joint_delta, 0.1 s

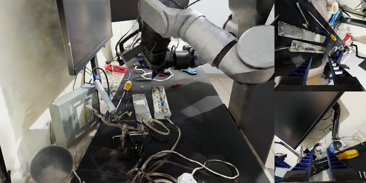R joints 7 -28 31 -97 -44 -28 -74, 410 -150 149, 97 24 8, 23 -69 -68, 44. L joints -32 31 -20 -113 59 88 9, 358 28 164, 17 -53 -83, 51 -68 54, 58. Camera 337 750 406, 8 -91 -41, -100 -9 -1

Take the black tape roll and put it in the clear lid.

R506505438476474606450456 L508513469472456511497501
